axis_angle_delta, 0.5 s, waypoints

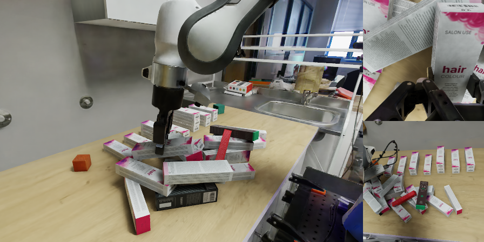R 483 252 113, 9 9 -99, -57 82 2, 45. Camera 135 569 365, 62 -70 -35, -75 -66 2

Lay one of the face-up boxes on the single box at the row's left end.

position: 13.2 0.1 2.1; rotation: 0.08 -0.37 -0.93 20.2; gripper: 0.6
